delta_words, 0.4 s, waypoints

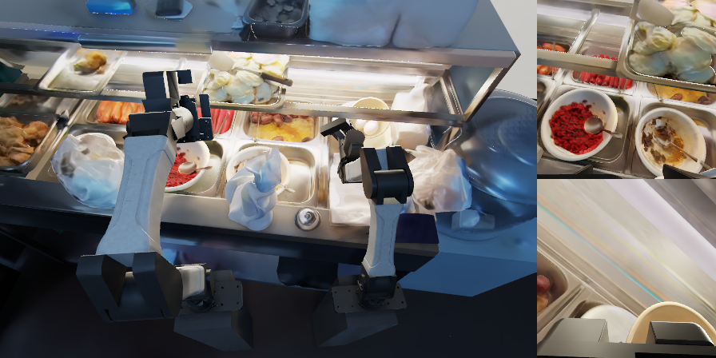R 279 777 754, 4 -4 100, 78 -62 -6, 7. L -198 538 492, -2 63 77, 100 -3 5, 74. Camera 842, -2 83 55, 100 2 0

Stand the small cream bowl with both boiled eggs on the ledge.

R left 29 up 43 near 157 tipnear 10 ccw 4 tipleft 5 close 7 L right 1 up 122 near 28 tipaway 19 tipleft 1
